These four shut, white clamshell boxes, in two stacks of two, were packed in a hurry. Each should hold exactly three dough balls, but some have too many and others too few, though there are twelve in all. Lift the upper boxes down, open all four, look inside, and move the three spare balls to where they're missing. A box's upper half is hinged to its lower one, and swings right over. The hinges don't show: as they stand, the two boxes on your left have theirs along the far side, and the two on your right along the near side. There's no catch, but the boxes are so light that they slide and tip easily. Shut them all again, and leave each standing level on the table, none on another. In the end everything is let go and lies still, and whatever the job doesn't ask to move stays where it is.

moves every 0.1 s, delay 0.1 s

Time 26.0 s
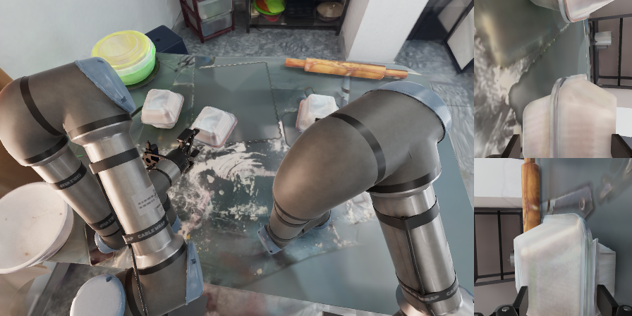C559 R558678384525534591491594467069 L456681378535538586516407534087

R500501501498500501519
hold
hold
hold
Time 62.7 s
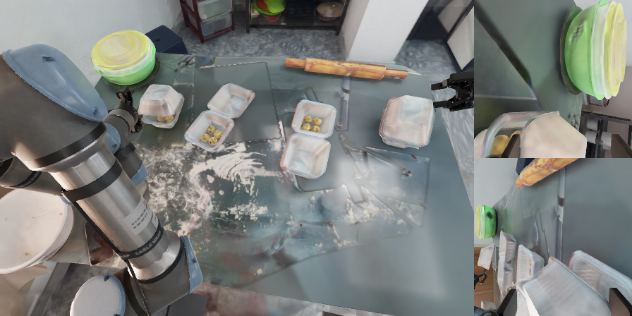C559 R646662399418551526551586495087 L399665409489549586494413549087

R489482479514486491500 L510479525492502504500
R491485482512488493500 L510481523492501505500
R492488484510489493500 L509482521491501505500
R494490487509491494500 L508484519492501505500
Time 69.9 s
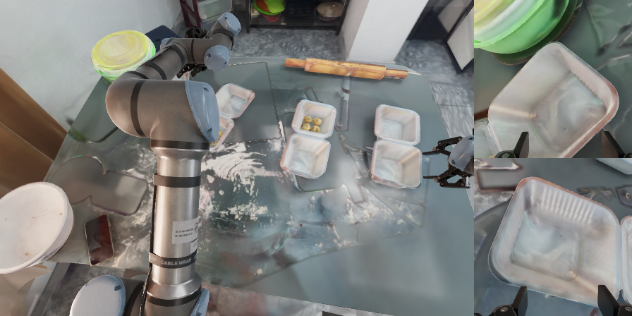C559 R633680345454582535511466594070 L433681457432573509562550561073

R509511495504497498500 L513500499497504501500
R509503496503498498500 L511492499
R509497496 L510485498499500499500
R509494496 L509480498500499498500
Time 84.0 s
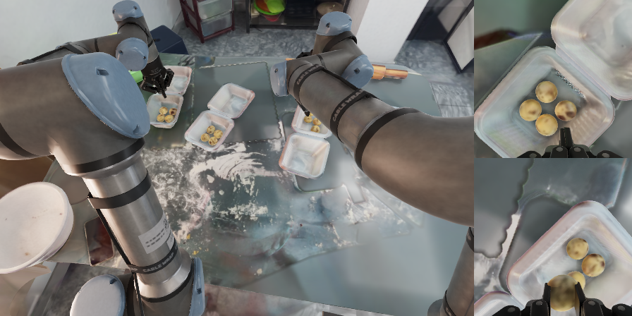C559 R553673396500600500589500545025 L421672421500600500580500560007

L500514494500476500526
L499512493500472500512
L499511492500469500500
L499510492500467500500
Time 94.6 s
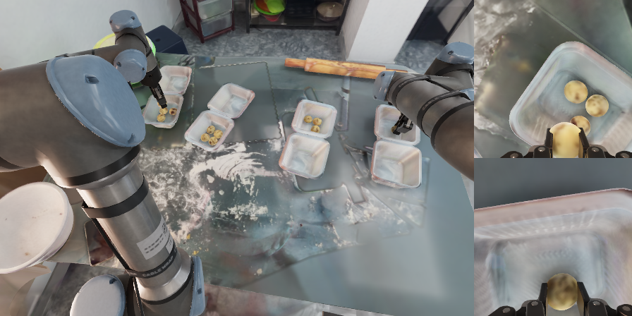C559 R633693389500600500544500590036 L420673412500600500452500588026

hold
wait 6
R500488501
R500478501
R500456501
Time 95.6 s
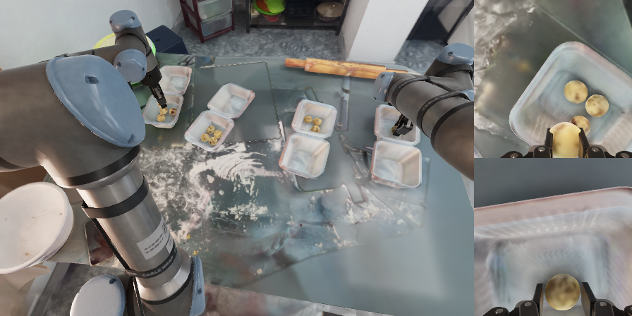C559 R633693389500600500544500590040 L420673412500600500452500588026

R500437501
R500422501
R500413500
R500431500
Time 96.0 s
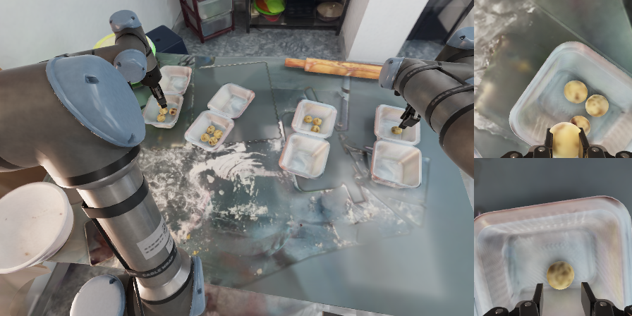C559 R633680389500600500544500590040 L420673412500600500452500588026

R500451500
R500471500
R500485500
R500492500
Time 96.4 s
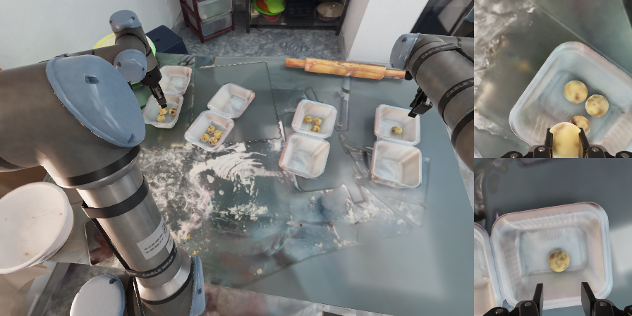C559 R633667389500600500544500590040 L420673412500600500452500588026

R500496500
R500497500
R500499500
hold
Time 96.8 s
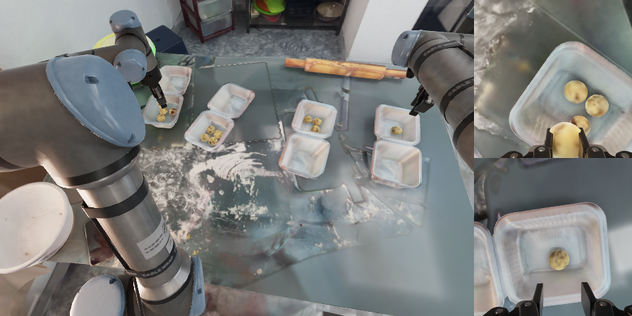C559 R633665389500600500544500590040 L420673412500600500452500588026

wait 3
R500502500500502500500
R502504497502506501500
R505507494504511503500
R509510489506518505500
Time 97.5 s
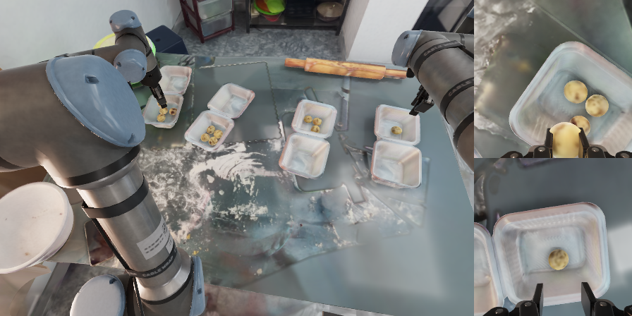C559 R633666389500600500546500589040 L420673412500600500452500588026

R513512483508525508500
R516515478510532511500
R518516472512538514500
R519516466513543516500
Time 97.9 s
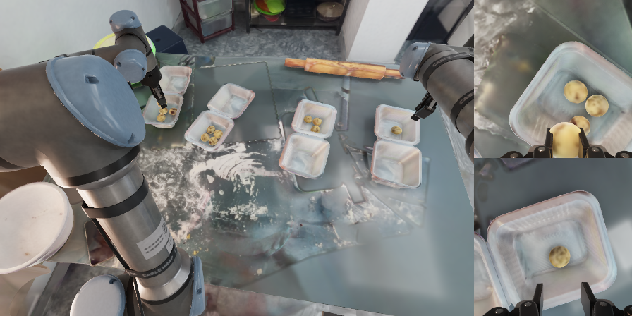C559 R636669386495600507562497579040 L420673412500600500452500588026

R519515461514547519500
R518512455515549521500
R516509450515551523500
R513506446515550525500
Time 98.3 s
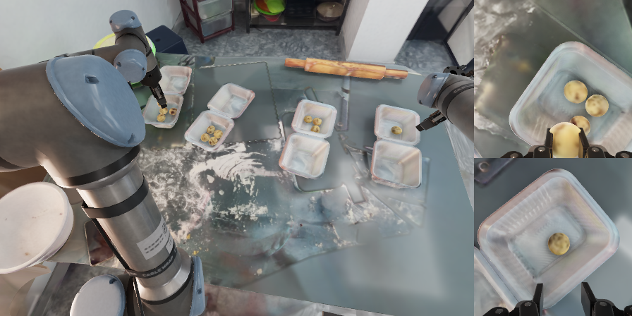C559 R641672377486596523587501549040 L420673412500600500452500588026

R510502442514549526500
R506498440513547527500
R502495439513544527500
R499492440512540527500
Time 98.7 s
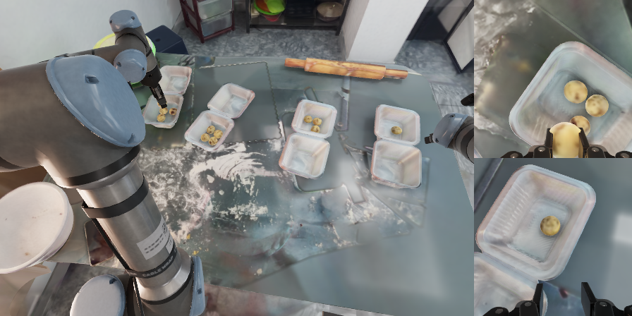C559 R643673363480589542598517511040 L420673412500600500452500588026

R496491442511536526500
R493490446510531524500
R492490453508525521500
R492491461507520517500
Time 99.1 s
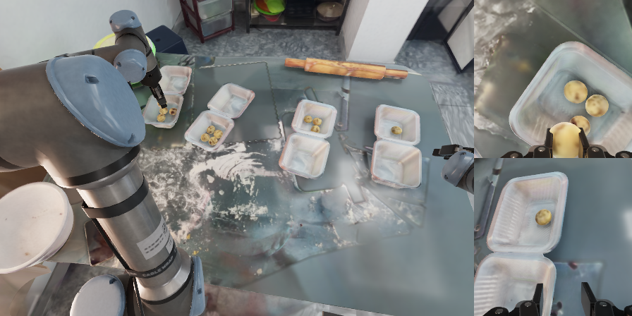C559 R643671349478579557591537484040 L420673412500600500452500588026

R493493472505514512500
R495495482503509508500
R497497490502505504500
R499498495501503502500
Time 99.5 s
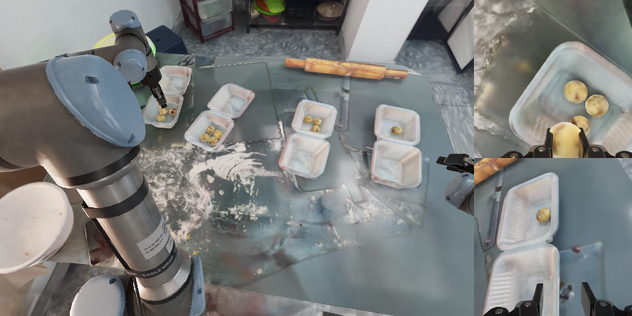C559 R641670342477573564583549474040 L420673412500600500452500588026

R499499497
hold
hold
hold
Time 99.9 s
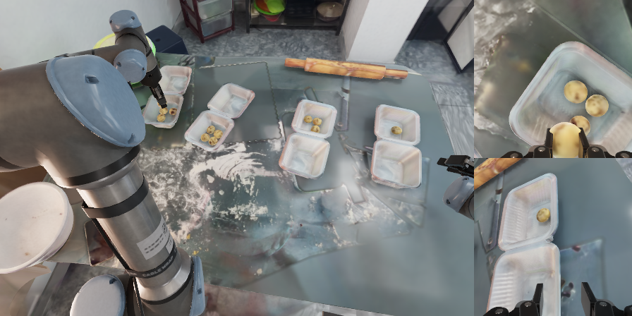C559 R641669341478573565582550472040 L420673412500600500452500588026

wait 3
L506499504
L526498517501502500490
L557495536503504500490
L597494555505506499490
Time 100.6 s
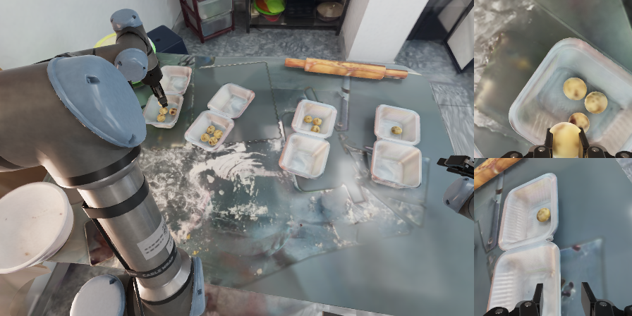C559 R641669341478573565582550472040 L422672414500600501453499588026

L643493569507508499490
L624494556506507499490
L594497539504505499490
L623497537505507498490
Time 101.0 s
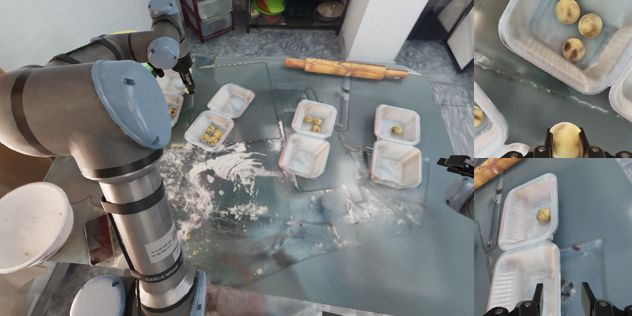C559 R641669341478573565582550472040 L449671427500600505458495591026

L670496535506509497490
L650497528505508497490
L617498518504506498490
L651499508505508496490
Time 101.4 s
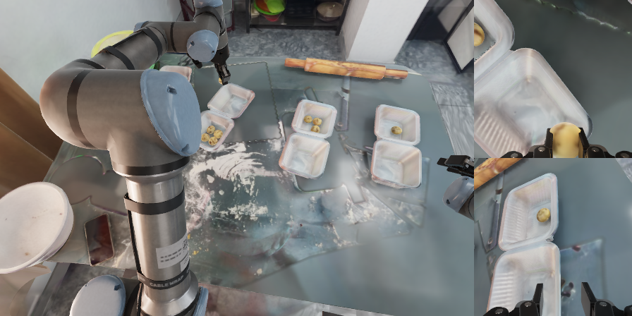C559 R641669341478573565582550472040 L481669436503599510463492593026

L617500503504506497490
L674501490505508495490
L639501488504507496490
L606502488503505497490
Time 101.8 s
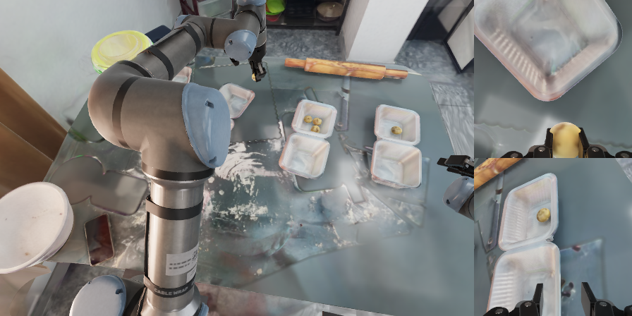C559 R641669341478573565582550472040 L514669437506599514468489594026

L644503470503507495490
L613503474502505496490
L663504449503508494490
L629503456502506495490
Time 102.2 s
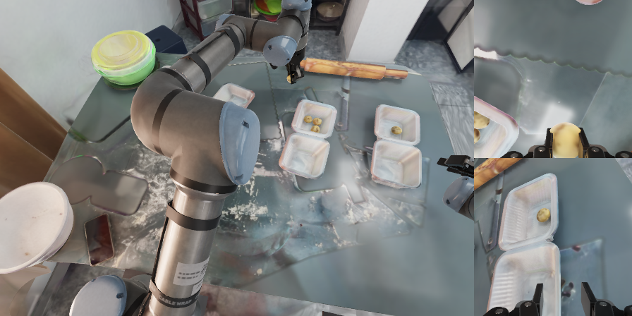C559 R641669341478573565582550472040 L545669431511598516473487595026

L597503464502505497490
L622504443502506495490
L594504454501505496490
L625505429502507495490
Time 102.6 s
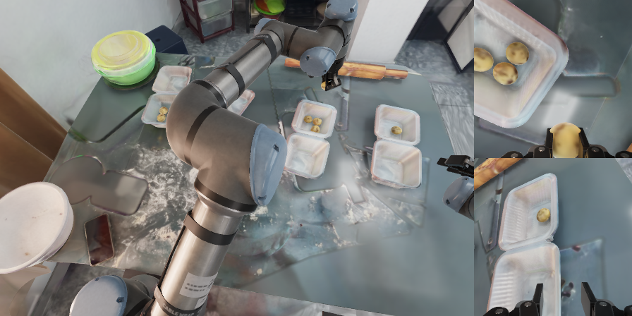C559 R641669341478573565582550472040 L574669420515597517477486596026

L597505442501505496490
L610506427501506495490
L605506423501506495490
L581505438500505496490
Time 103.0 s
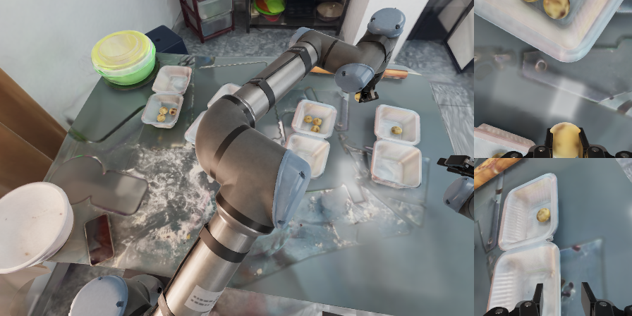C559 R641669341478573565582550472040 L600670405520596518481486597026

L564505448500504497490
L540504467500503498490
L523504480
L512503489
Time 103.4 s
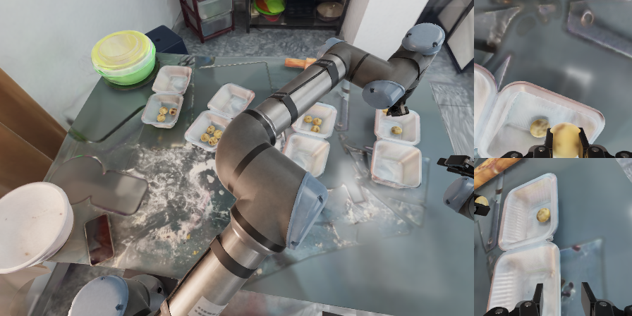C559 R641669341478573565582550472040 L617670391523596517485486598026

L506503495
L503502497
L502502499
L501502499
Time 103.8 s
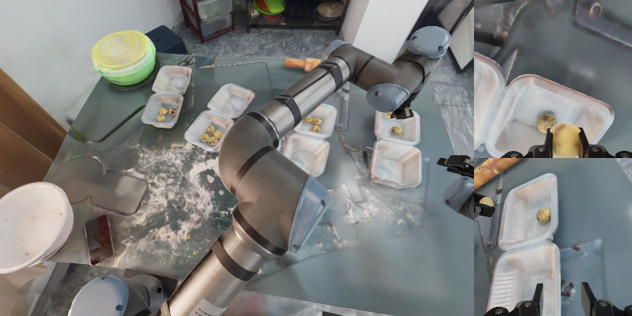C559 R641669341478573565582550472040 L619670389524596517485486598026

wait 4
L501506501
L502512502
L504517503
L505520504
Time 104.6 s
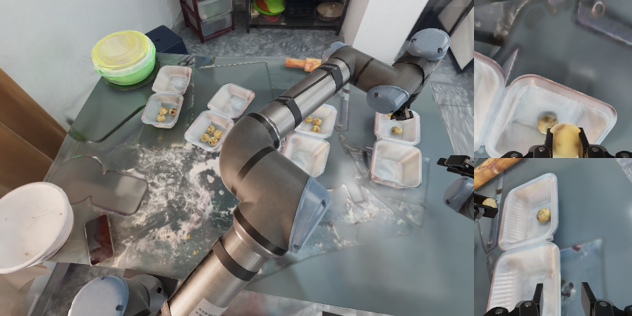C559 R641669341478573565582550472040 L619672389524596517485486598026

L506521504
L506522504
L506522504
L506520503500499500490
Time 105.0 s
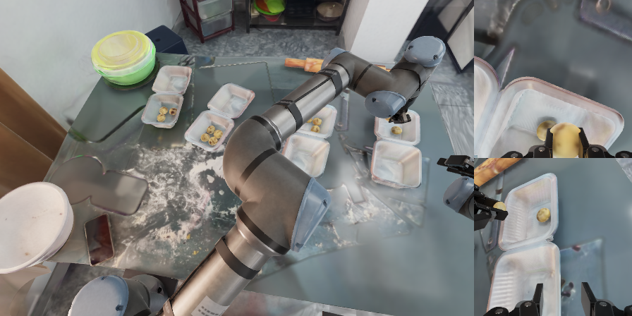C559 R641669341478573565582550472040 L621678390524596517485486598026

L506520503
L506520504
L506521504
L506522505
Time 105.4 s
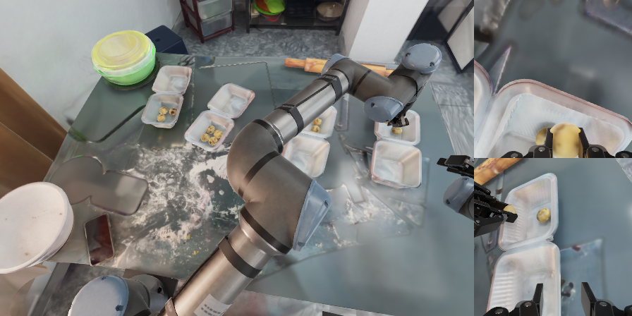C559 R641669341478573565582550472040 L622683391524596517485487598026

L506522505
L506522505
L506522505
L505520504
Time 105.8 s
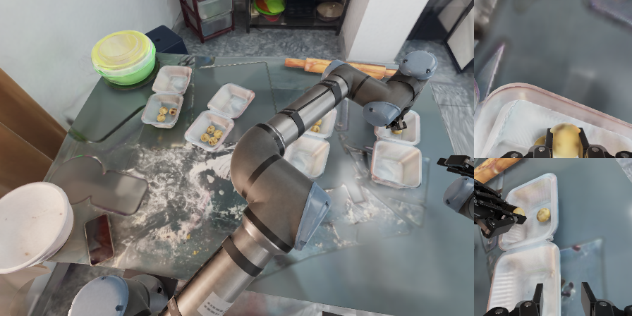C559 R641669341478573565582550472040 L624688392524596517485487598026

L505517504
L504515503
L503510503500500500514
L502506502500500500514
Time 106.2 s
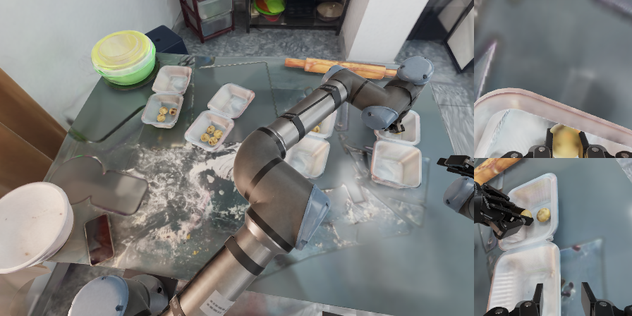C559 R641669341478573565582550472040 L625693393524596517485487598026

L501503501500500500514
L500501501500500500514
L500500500500500500508
hold
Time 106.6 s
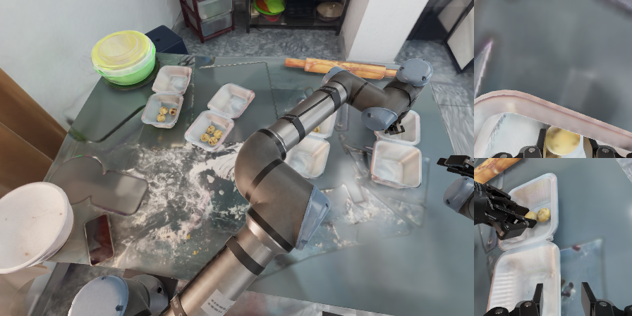C559 R641669341478573565582550472040 L625694393524596517485487598039

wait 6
L497489499
L495479497
L490458493
L485440490
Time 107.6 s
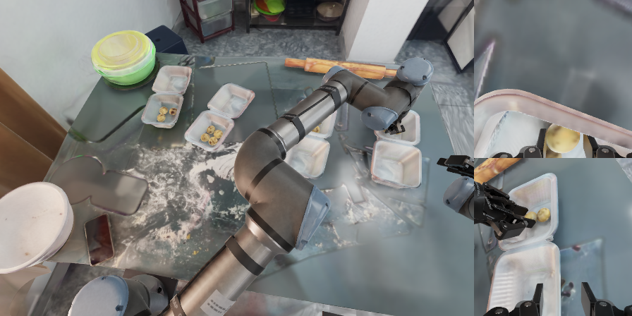C559 R641669341478573565582550472040 L625693392524596517485487598039

L482426487
L479417485
L483435488
L488454491
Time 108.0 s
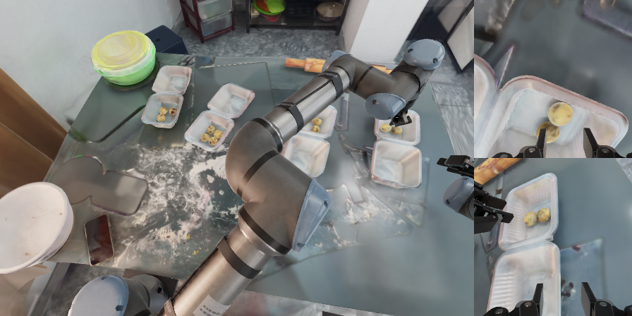C559 R641669341478573565582550472040 L621677390524596517485487598039

L492474495
L496487497
L498493499
L499497500
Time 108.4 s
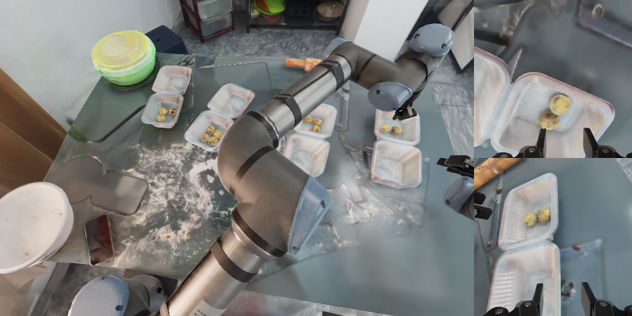C559 R641669341478573565582550472040 L619668388524596517485487598039

L499498500
hold
hold
hold
